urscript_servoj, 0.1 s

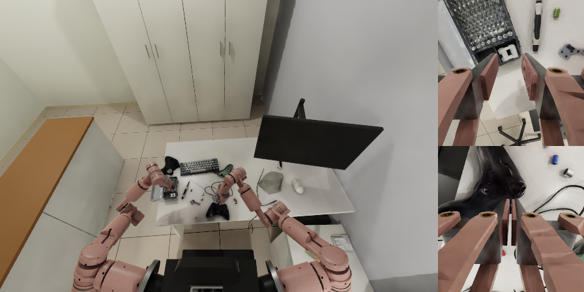R joints -35 108 80 -64 12 105 -79, 407 -13 102, 9 18 -98, 88 46 16, 2. L joints -135 -82 120 -99 -36 119 -43, 474 297 135, 12 -3 -99, -25 -97 0, 27. Camera -53 -36 1205, 64 2 -77, 1 -100 -1
servoj([-0.6057, 1.8860, 1.3883, -1.1136, 0.2078, 1.8370, -1.3757]) # right
rq_move(247) # right
servoj([-2.3578, -1.4330, 2.0959, -1.7276, -0.6283, 2.0775, -0.7506]) # left
rq_move(169) # left

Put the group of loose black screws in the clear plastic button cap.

servoj([-0.6125, 2.0042, 1.3429, -1.0598, 0.1581, 1.7445, -1.3130]) # right
rq_move(253) # right
rq_move(167) # left
